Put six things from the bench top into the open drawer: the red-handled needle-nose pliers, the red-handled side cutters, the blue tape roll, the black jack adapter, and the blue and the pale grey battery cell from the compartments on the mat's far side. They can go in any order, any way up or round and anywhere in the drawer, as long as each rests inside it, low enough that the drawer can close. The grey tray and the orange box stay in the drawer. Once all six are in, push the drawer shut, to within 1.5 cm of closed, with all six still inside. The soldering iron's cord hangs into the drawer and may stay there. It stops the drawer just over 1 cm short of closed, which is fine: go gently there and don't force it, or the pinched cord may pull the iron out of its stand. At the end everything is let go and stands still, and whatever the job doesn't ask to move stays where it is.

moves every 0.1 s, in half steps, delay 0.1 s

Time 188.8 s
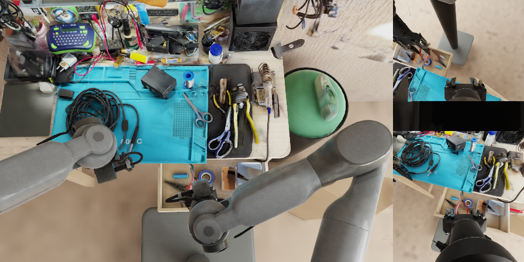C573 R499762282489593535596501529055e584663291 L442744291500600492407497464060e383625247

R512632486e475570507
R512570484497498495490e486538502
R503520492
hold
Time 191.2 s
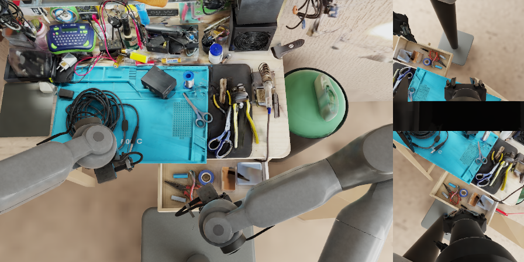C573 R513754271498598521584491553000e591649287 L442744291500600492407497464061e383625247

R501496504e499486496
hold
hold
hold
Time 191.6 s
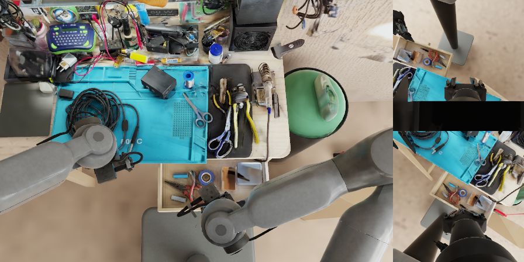C573 R513753271498598521584490554000e591646286 L442744291500600492407497464061e383625247

hold
R497514494498494498500e483494506
R491548479493476493500e445478519
R499590464486456482500e395462528
R532614458482446469500e357452529
R572614463481446463500e344450519
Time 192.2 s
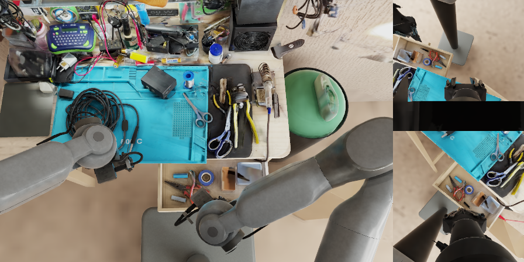C573 R513765265501599513570490571000e580642289 L442744291500600492407497464061e383625247

R593590483485456464500e360456505
R581554499492472471500e404470497
R539520507498488486500e452488497
R509504505
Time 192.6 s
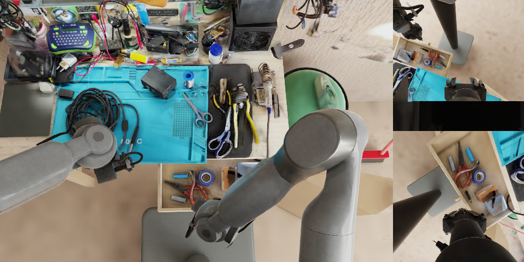C573 R527780261519598505547487587000e558635291 L442744291500600492407497464061e383625247

R499500504
hold
hold
R498500514504500501500
R498502526506500501500
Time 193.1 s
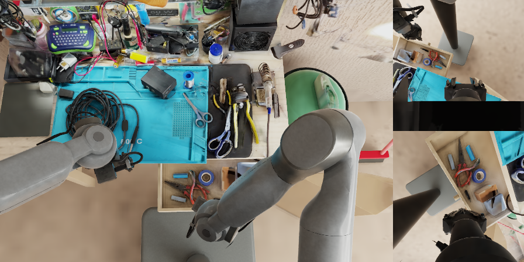C573 R527780262520598505547486587000e557635291 L442744291500600492407497464061e383625247

R499502534508500499500e537532509
R498500526506500499500e551544513
R494502527506502503500
R494502531508502503500
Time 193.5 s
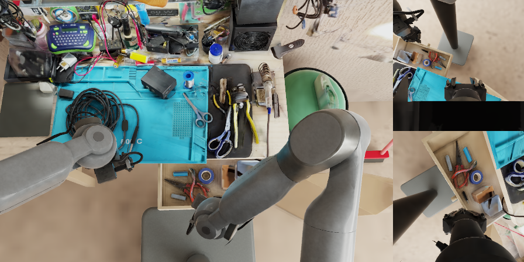C573 R528780266520597509546482587000e562639292 L442744291500600492407497464061e383625247

R495500540510502501500e532526504
R496500532508502501500e538532505
R496500528506502503500
R496500530506500501500
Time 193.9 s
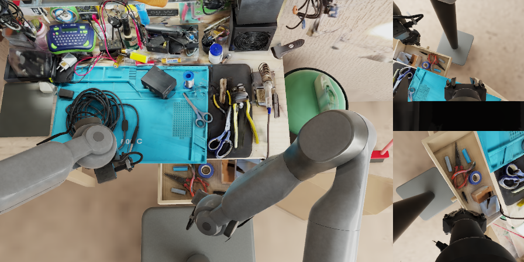C573 R527781271520597513546479586000e567643292 L442744291500600492407497464061e383625247

R497500538508500501500
R497500534508500501500e518514500
R497498534508502501500e520516501
R497500534508502501500
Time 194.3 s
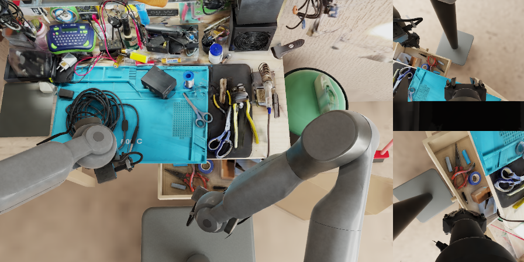C573 R527781276520597516546476586000e569644293 L442744291500600492407497464061e383625247

R497500538508502501500
R498500530506500501500
R498498530508500501500
R497498534508500501500
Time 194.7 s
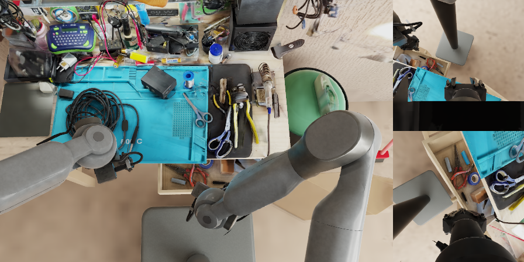C573 R527781280519596519546474585000e570645293 L442744291500600492407497464061e383625247

R498498542510502499500
R499498534508502499500
R498498532508500501500e508508501
R498498532508500501500e510508499
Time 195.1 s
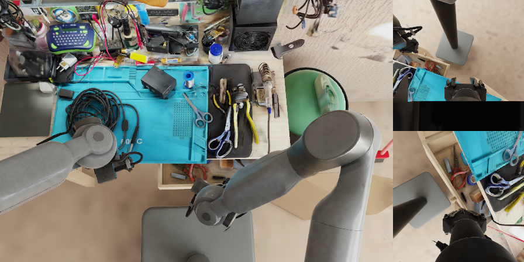C573 R527781285520595523546470583000e570645293 L442744291500600492407497464061e383625247

R498498540508502501500
R498498540508502501500
R498498540510500501500
R499498534510500499500
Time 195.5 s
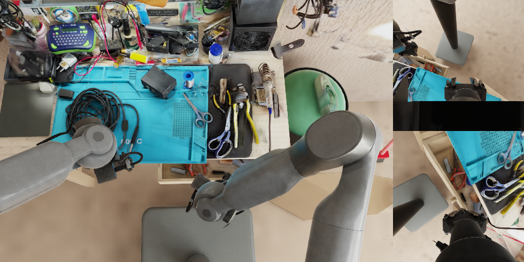C573 R527781290519594527546467582000e571646293 L442744291500600492407497464061e383625247

R498498530508500499500
R498500528506500501500
R498500528506500501500
R500498526
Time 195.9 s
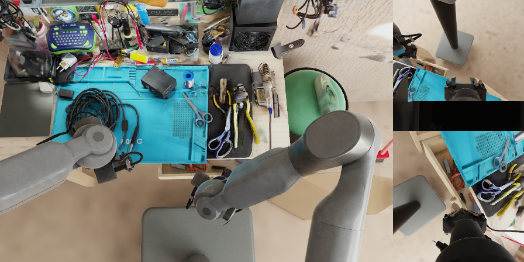C573 R526781295519593531546464581000e571646293 L442744291500600492407497464061e383625247

R501498522506502501500
R499498522506502501500
R499498522
R499498520
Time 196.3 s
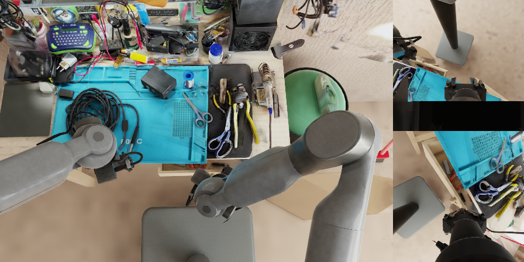C573 R526781297519593532547463580000e571646293 L442744291500600492407497464061e383625247

R500498518506500499500
R500498518
R499498520
R499498520
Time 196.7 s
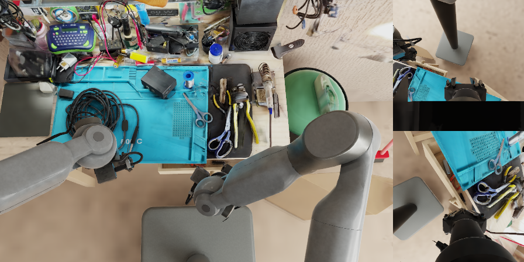C573 R526781299519592534547461580000e570646293 L442744291500600492407497464061e383625247

R501498520506500501500
R501496520506500501500
R499496520
R500496518504500501500
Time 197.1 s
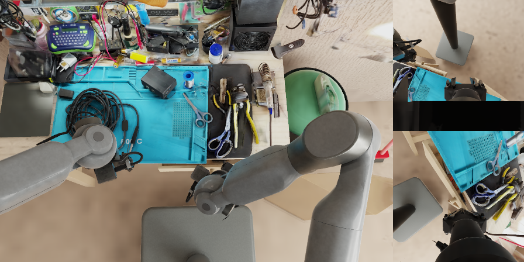C573 R526781301519592535546460579000e571646293 L442744291500600492407497464061e383625247

R499496522506500501500
R499496520
R500496516
R500496512
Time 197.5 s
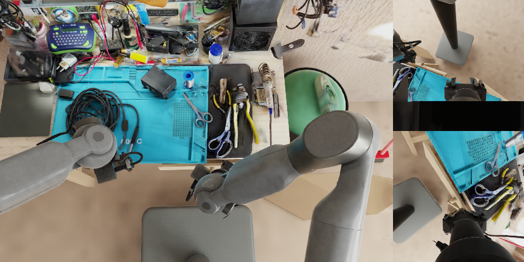C573 R526781302519591536546459579000e571646293 L442744291500600492407497464061e383625247

R501496510
R501496510
R501496508
R499498506
R499498506
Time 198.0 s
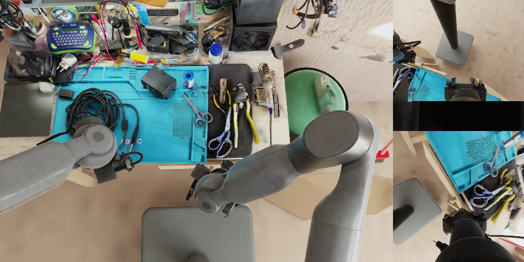C573 R526781303519591537546459578000e571646293 L442744291500600492407497464061e383625247

hold
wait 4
R500500502
R499500504
R499500504
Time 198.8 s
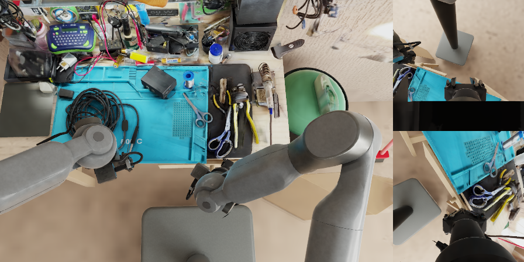C573 R526781304519591537546458578000e571646293 L442744291500600492407497464061e383625247

R499500506
R499500506
R500500500
hold
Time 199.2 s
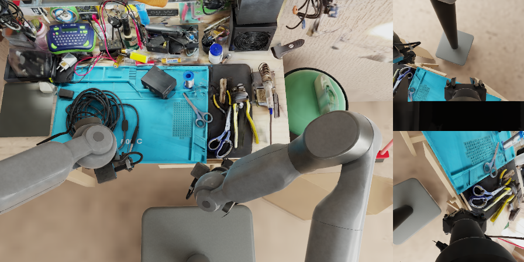C573 R526781304519591537546458578000e571646293 L442744291500600492407497464061e383625247

R500500498
R501500496
R501500494
R501500492
R501502494
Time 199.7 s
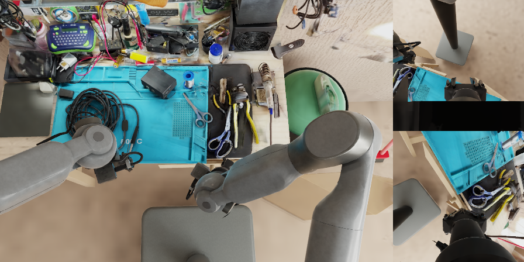C573 R526780304519591538546458578000e571646293 L442744291500600492407497464061e383625247

R501502494
R501502494
R501490478
R501478462
R501452436
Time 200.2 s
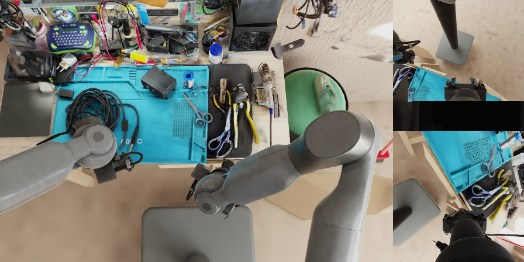C573 R527779303519590539547457577000e571645292 L442744291500600492407497464061e383625247

R500432423
R499412423496498499540
R498404429498498500540
R496438459500496502540
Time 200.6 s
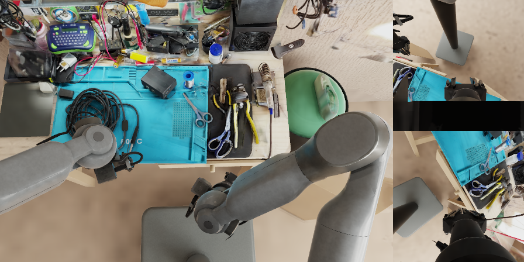C573 R527764290520591537547458578016e572636290 L442744291500600492407497464061e383625247

R496480483500496502540
R503502492498500500540
R503504490496500499540
R501504490496500499525
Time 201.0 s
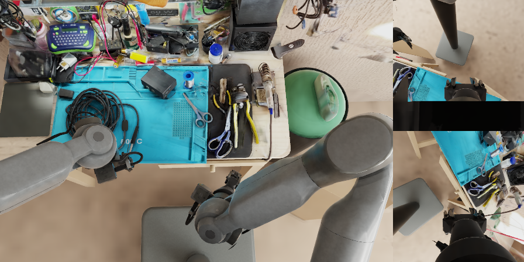C573 R526759287519590538546457578071e572631287 L442744291500600492407497464061e383625247

R501504490498500500512
R501502494
R501502494
R501502496
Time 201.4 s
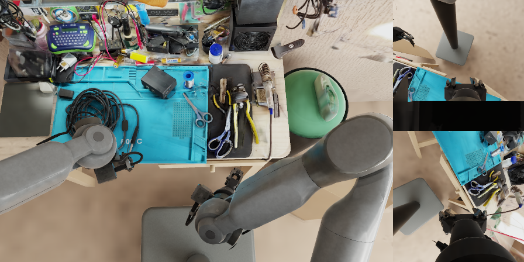C573 R527759287519591538546458578089e572631287 L442744291500600492407497464061e383625247

hold
hold
hold
hold
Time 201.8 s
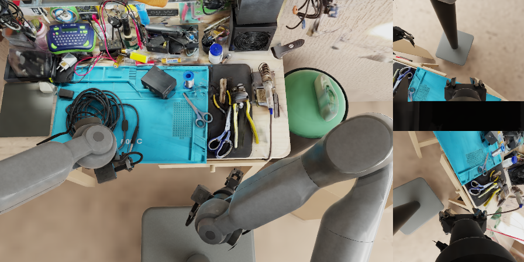C573 R527759286519591538546458578089e572631287 L442744291500600492407497464061e383625247

hold
hold
hold
hold
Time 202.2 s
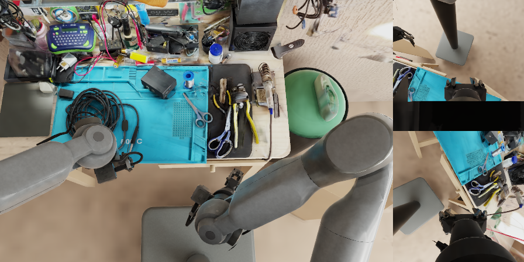C573 R527759286519591538546458578089e572631287 L442744291500600492407497464061e383625247

hold
hold
hold
hold
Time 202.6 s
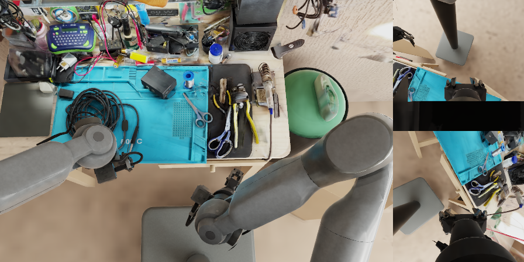C573 R527759286519591538546458578089e572631287 L442744291500600492407497464061e383625247

hold
hold
hold
hold
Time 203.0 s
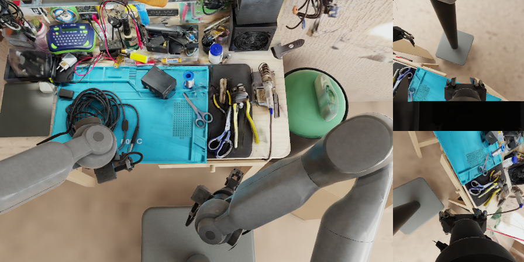C573 R527759286519591538546458578089e572631287 L442744291500600492407497464061e383625247

done
